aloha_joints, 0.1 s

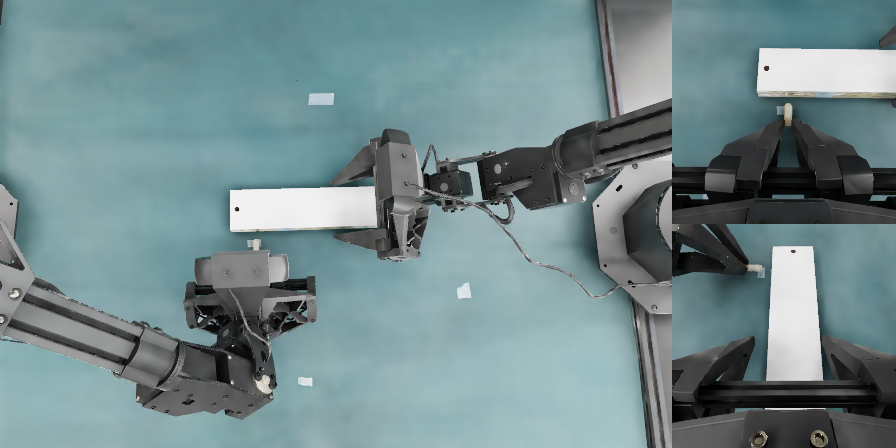R joints -9 18 48 -17 -32 8, 36 -34 30, -4 82 -57, 100 5 0, 66. L joints -24 35 9 -137 -78 40, -29 74 21, 75 3 -66, 4 -100 1, 6. Camera -147 12 769, 21 -5 -98, -1 -100 5
[-0.419, 0.611, 0.152, -2.387, -1.364, 0.707, 0.09, -0.155, 0.306, 0.844, -0.302, -0.559, 0.146, 0.98]

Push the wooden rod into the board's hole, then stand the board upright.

[-0.411, 0.618, 0.153, -2.383, -1.357, 0.704, 0.00, -0.164, 0.342, 0.830, -0.293, -0.580, 0.134, 0.90]
